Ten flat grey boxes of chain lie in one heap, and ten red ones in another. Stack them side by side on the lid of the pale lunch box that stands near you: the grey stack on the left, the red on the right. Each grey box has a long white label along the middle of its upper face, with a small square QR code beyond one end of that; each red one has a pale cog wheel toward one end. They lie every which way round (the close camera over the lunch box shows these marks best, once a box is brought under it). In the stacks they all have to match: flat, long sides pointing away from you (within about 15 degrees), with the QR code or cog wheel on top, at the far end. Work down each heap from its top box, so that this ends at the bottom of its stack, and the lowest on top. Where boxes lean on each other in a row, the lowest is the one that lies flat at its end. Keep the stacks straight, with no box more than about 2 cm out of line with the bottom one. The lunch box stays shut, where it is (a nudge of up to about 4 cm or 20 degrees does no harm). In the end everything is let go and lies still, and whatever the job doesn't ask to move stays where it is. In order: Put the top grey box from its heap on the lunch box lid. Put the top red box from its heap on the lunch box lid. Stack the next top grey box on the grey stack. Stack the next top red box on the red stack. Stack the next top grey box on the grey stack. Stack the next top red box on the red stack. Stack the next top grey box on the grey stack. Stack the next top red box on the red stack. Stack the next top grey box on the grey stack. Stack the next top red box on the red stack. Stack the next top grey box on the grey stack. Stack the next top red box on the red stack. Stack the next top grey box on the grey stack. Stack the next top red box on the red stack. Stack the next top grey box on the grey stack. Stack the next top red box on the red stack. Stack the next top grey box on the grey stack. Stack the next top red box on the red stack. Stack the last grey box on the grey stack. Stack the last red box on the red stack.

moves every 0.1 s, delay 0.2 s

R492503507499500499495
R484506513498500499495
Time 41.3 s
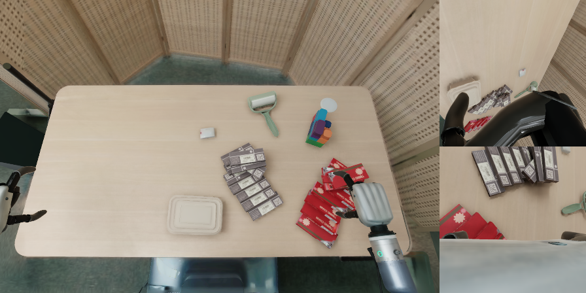C570 R584677279448580529492461592104e610602204 L382652276548572550489449585099e372583199

R467510524495499499494
R459514531492499497500
R448514537491498498489
R445516539490498498490
R442516540490498499487
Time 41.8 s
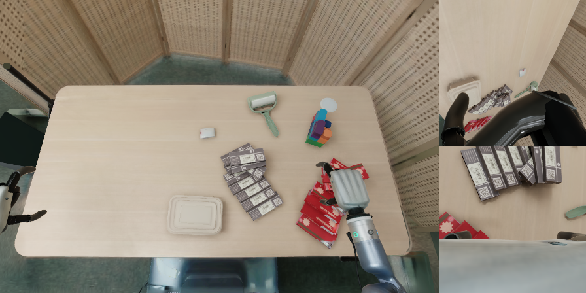C570 R573683290455586522490470595094e606604213 L382652276548572550489449585099e372583199

R442517540490498498490
R443518540491498497500
R443518540491498497500
R447517535491498497500
R452516531492498497500
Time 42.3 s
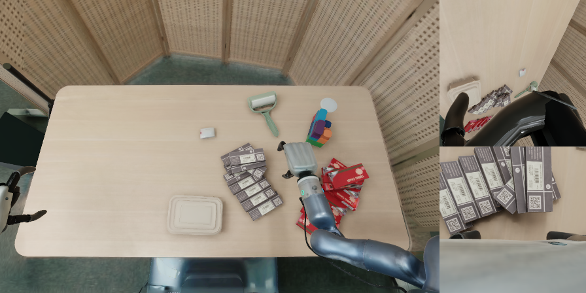C570 R547692309462592506487488598077e591609236 L382652276548572550489449585099e372583199

R464515521494498498500
R473512513496499500500
R487507505
R494502501
hold
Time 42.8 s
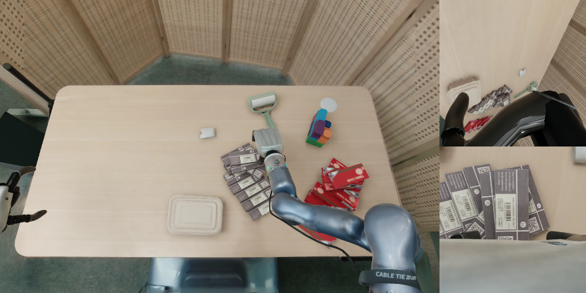C570 R530700320466594495485500599077e573611248 L382652276548572550489449585099e372583199

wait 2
R498502500500499500492
R496504500500499499492
R495505499
R494506499
R495505500
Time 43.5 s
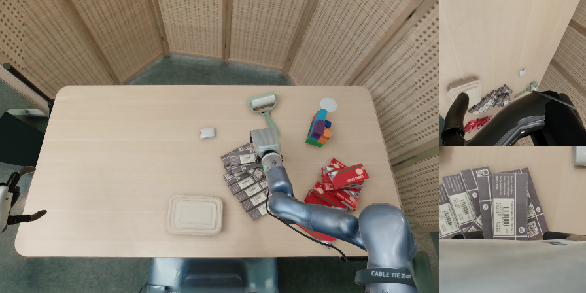C570 R528701321466594494484500599069e571612249 L382652276548572550489449585099e372583199

R495505499
R496504499
R496505499
R496505500
R496506500
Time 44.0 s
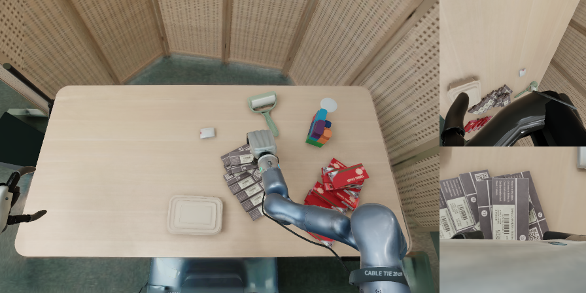C570 R526703320467594494484501599069e569614249 L382652276548572550489449585099e372583199

R497506500
R496507499
R496507499
R497505499
R498504499
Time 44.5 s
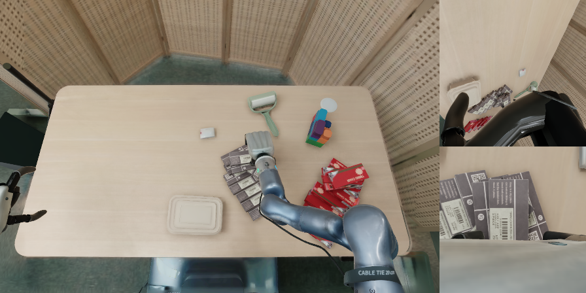C570 R525706320467594494484500599069e567617249 L382652276548572550489449585099e372583199

R499505500
R499507500
R500506499
R500505498
R501504499
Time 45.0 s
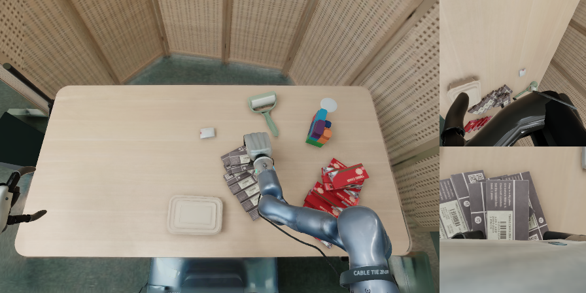C570 R524709320467594494484500599069e565619248 L382652276548572550489449585099e372583199

R500504499
R500504499
R500504499
R501504499
R500500500
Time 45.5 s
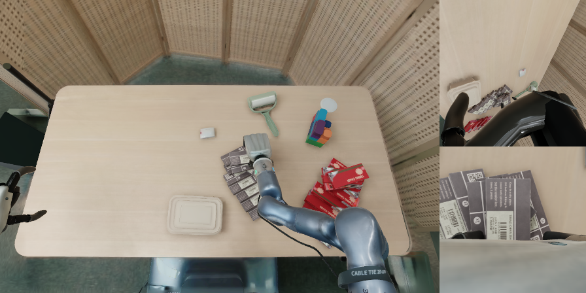C570 R524710320467594494484500599069e565620248 L382652276548572550489449585099e372583199

R500500500
hold
hold
hold
R500500498500500500494
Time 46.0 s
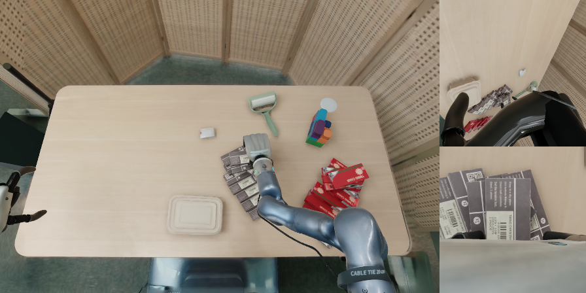C570 R524710320467594494484500599069e565620248 L382652276548572550489449585099e372583199

R499499496500500501494
R500500497500500501465
R500500498500500500467
R501500500500500500484
R500500500500500500484
R500500500500500500484
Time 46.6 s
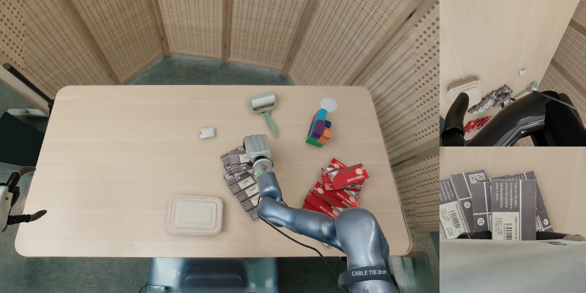C570 R524710319466594494484500599048e565620248 L382652276548572550489449585099e372583199

R501494500
R500488500
R501476502
R501468503
R501478504
R501491503
hold
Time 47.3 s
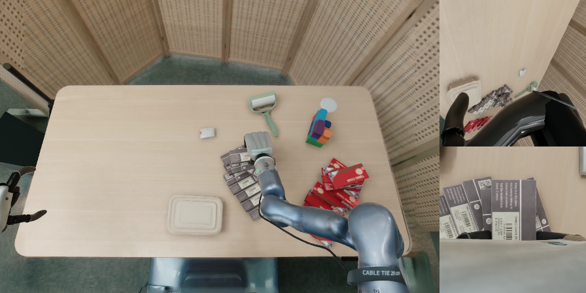C570 R524702319466594494484501599048e568614249 L382652276548572550489449585099e372583199

hold
R500498502
R500498501
hold
hold
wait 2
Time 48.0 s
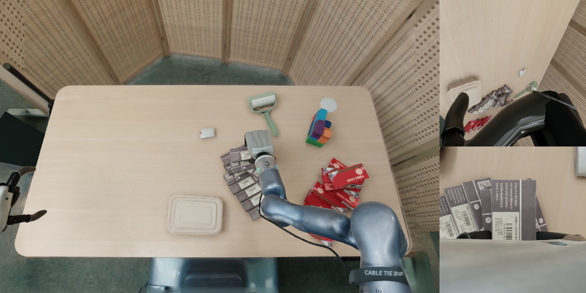C570 R524701319466594494484500599048e568612250 L382652276548572550489449585099e372583199

R492497494498496500490
R484494487496492499490
R472495477492482498490
R465497470488474497490
R462497466487468495490
R461497467488464494490
R460499467491464495490
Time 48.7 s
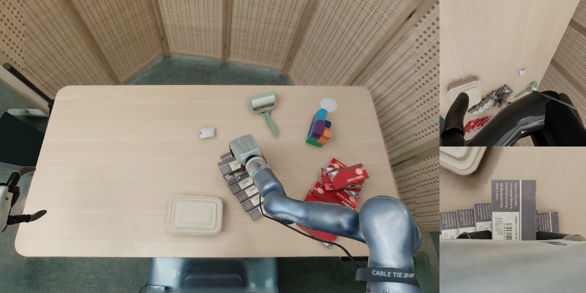C570 R512699308476593472456515588048e568604252 L382652276548572550489449585099e372583199

R460500467495466496490
R460502465499468499490
R458504463501469502490
R460507462502471507490
R461508462502473511490
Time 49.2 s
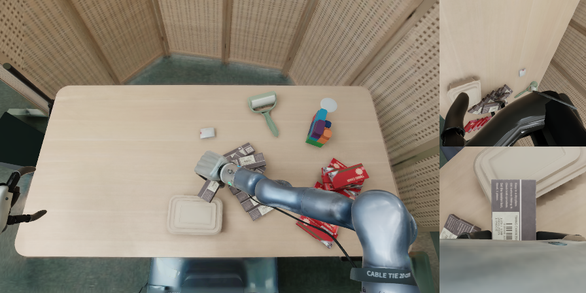C570 R491699291506591459414525544048e563601254 L382652276548572550489449585099e372583199

R462511461500478513490
R461512461499480514490
R467514466498486512490
R474516471496492509490
R485516483497497505490
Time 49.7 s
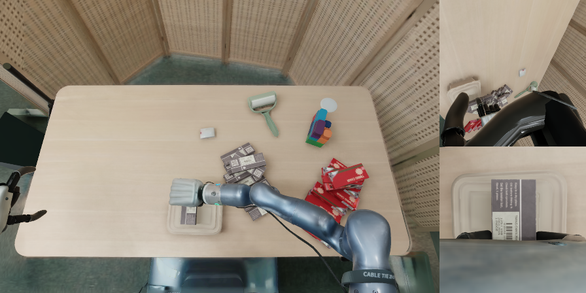C570 R472702274505595469400506502048e565623246 L382652276548572550489449585099e372583199

R494515491498499502490
R499511496
R499508497
R498504497
R498501497
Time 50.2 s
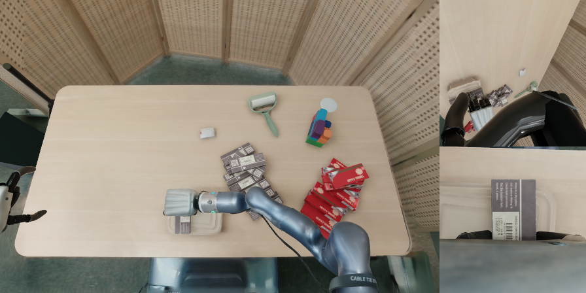C570 R468709269501594467400500497048e560633241 L382652276548572550489449585099e372583199

R498500497
R499500497
R499500497
R499500497
R499500498
R499500498
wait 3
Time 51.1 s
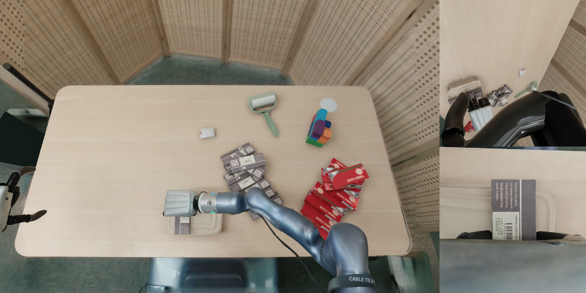C570 R467710268501594467400500497048e559634241 L382652276548572550489449585099e372583199

hold
R498500501
R496501502
R496501503
R498502502
R500502501
R500502501
R501503501
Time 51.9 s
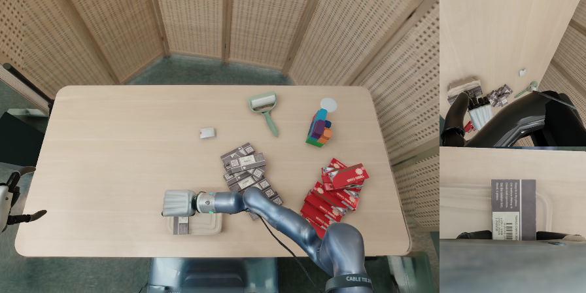C570 R466710268501594466400500497048e558634241 L382652276548572550489449585099e372583199

R501504501
R500500500
R500500500500500500490
hold
R501501502
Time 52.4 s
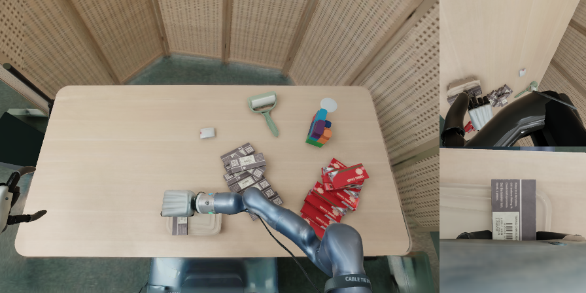C570 R465710268500594466400499497048e558635240 L382652276548572550489449585099e372583199

R501501502
R501501502
R501501502500500500518
R501500501500500500518
R501500501501500500508
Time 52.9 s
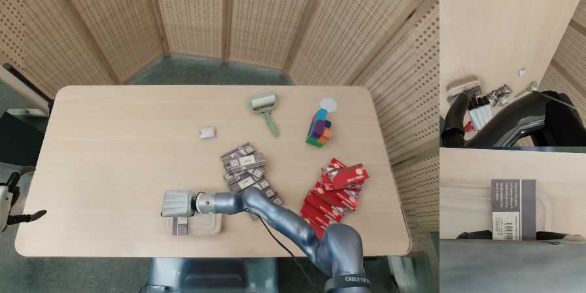C570 R465710268500594465400499497048e557635240 L382652276548572550489449585099e372583199

R500500500500500500505
hold
hold
R500488500
R500476500
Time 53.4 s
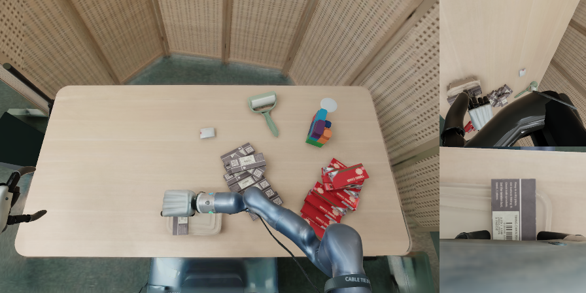C570 R466710268500594466400499497054e558634240 L382652276548572550489449585099e372583199

R524477505502502499500
R548485510502506497500
R566493514500515494500
R570494513499520494500
R573495513498527493505
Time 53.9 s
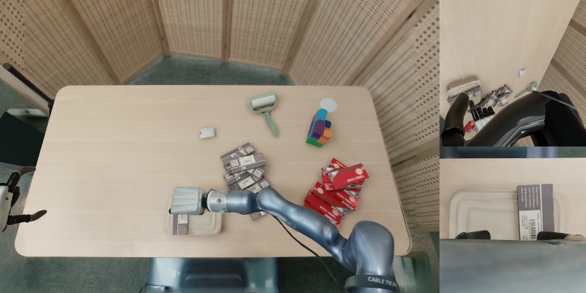C570 R477702269500594465400501504054e571627241 L382652276548572550489449585099e372583199

R573496513496534491505
R573496513496536491506
R572495514495536492505
R571496513494535494506
R571495513495534496505
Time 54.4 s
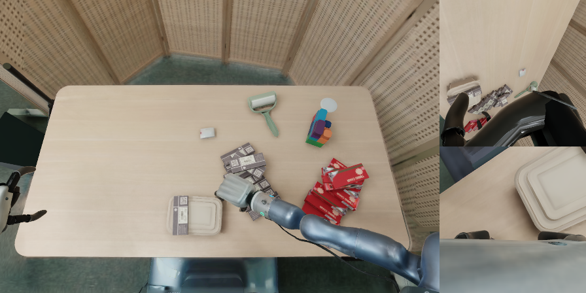C570 R512700275490591459418516555056e592609235 L382652276548572550489449585099e372583199

R570496511496533498506
R571498510497532499505
R571499509500531501505
R571498509502530501505
R571499508504529500500
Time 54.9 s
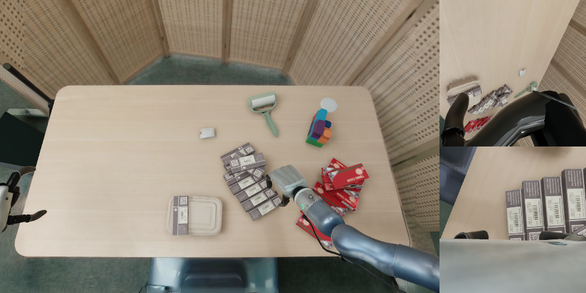C570 R547698282469588464464524590059e600598228 L382652276548572550489449585099e372583199

R571499509507528500500
R571501508508526499500
R571502507508525498500
R568503508508520498500
R568503508508516498500
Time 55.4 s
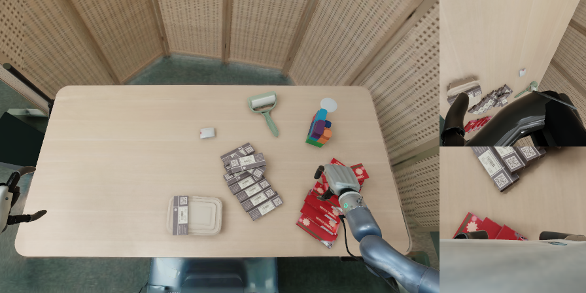C570 R583697289457590493512513598060e607600215 L382652276548572550489449585099e372583199

R560505506506512498500
R552506504505509498500
R531510503503505499500
R517513500
R503510500
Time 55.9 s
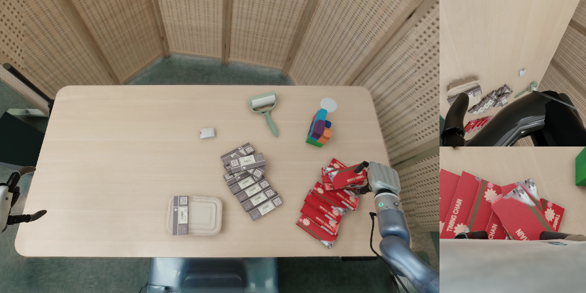C570 R613698294460591515536500593060e608607208 L382652276548572550489449585099e372583199

R501504500
hold
hold
hold
R499502500
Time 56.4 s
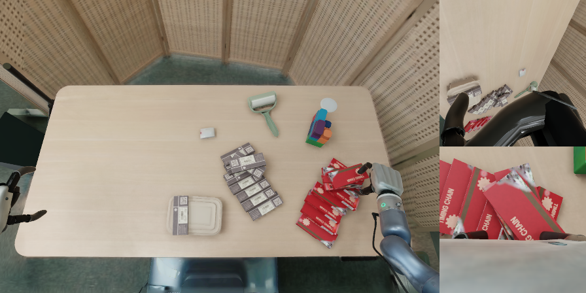C570 R616701294461591515536500593060e607610207 L382652276548572550489449585099e372583199

R500503500
R500504500
R500504500
R499504500
R499504500
R500505500
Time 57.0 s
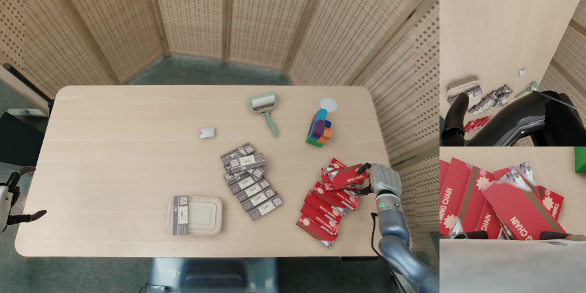C570 R615703294461591515536500593060e607611207 L382652276548572550489449585099e372583199

R500505500
R500504499
R499504500
R500504500
R500505500
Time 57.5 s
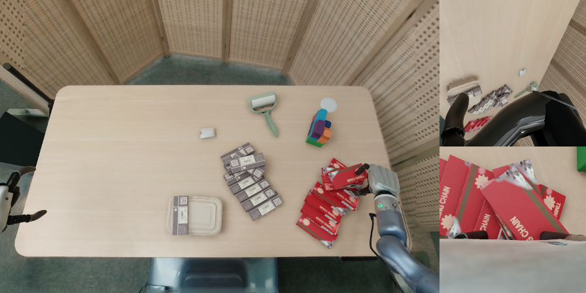C570 R615705294461591515536500593060e606613207 L382652276548572550489449585099e372583199

R499504500
R499505499
R499504499
R499503499
R500500500
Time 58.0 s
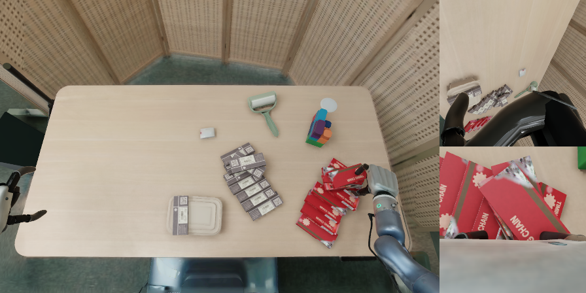C570 R616706294461591516536499593060e606614207 L382652276548572550489449585099e372583199

hold
hold
hold
hold
R500497500
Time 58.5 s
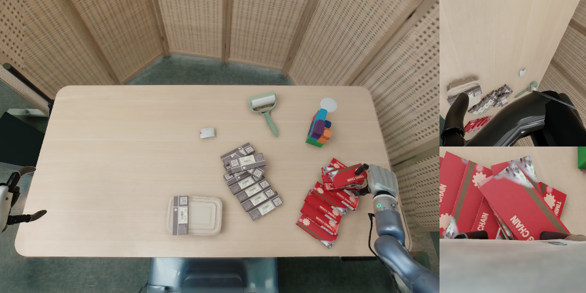C570 R616706294461591516536500593060e606614208 L382652276548572550489449585099e372583199

R500494500
R491495506501497499496
R481497512501493499500
R475499515500491500495
R474499515500491501495
R476499515500492500492
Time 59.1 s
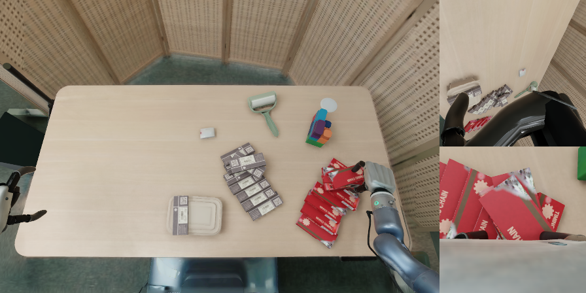C570 R611705297460591513531500595060e606613209 L382652276548572550489449585099e372583199

R477499515500492500494
R486501509500495500500
R496503503
R500502501
hold
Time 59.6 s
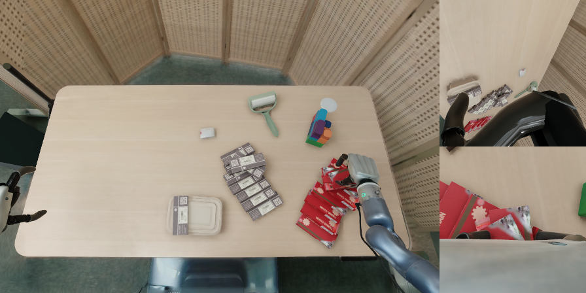C570 R601705302458591508519500598052e604614213 L382652276548572550489449585099e372583199

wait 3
R500502500
R500503500
R500504500
R501504500
R501504500
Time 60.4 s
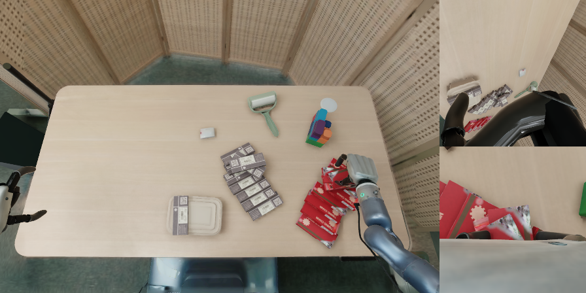C570 R601706302459591508519500598052e604615213 L382652276548572550489449585099e372583199

R500500500
R500500500
hold
hold
hold
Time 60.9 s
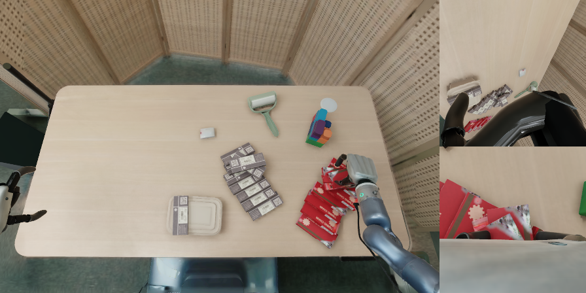C570 R601706303459591508519500598052e604615213 L382652276548572550489449585099e372583199

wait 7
R500495500
R500489500
R511490500501494492500
R523494500501488485500
R530499498500487482500
R532499498500487481500
R529499498500486481500
